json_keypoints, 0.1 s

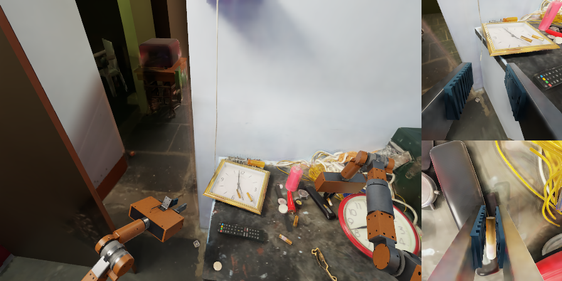R 628 -521 49, 22 -6 -97, -9 -99 4, 9. L 516 121 133, 74 -50 -45, -56 -83 1, 33. Base. Camera 55 2 774, 80 0 -60, 0 -100 0
{"right": {"points": [601.2, -513.3, 165.3, 629.0, -506.2, 47.9, 626.3, -535.0, 49.1]}, "left": {"points": [427.0, 181.0, 187.0, 500.9, 98.8, 133.2, 530.5, 143.1, 132.6]}, "base": [0.0, 0.0, 0.000]}

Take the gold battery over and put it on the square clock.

{"right": {"points": [588.0, -474.0, 183.9, 616.3, -473.3, 66.8, 611.3, -496.0, 67.7]}, "left": {"points": [421.9, 129.7, 191.1, 490.3, 41.8, 139.5, 522.4, 82.4, 138.9]}}
